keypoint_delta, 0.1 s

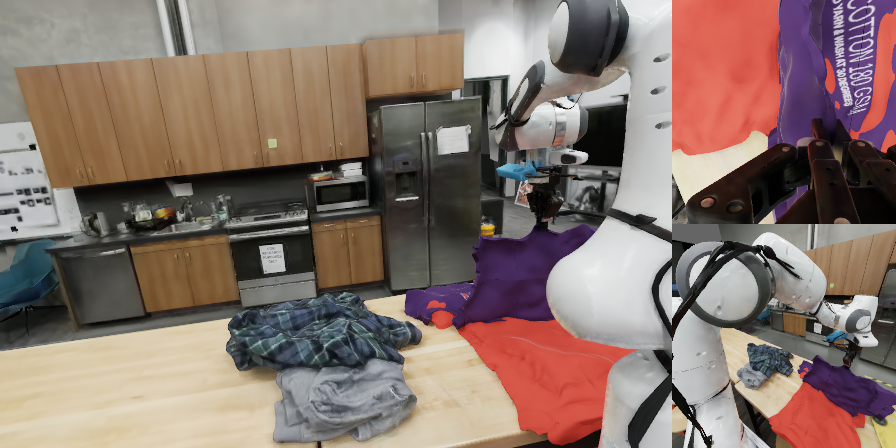R 540 294 864, 0 100 -1, 5 1 100, 9. Camera 581, -3 26 97, 99 11 0

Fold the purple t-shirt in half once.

R501514564503501511503500493
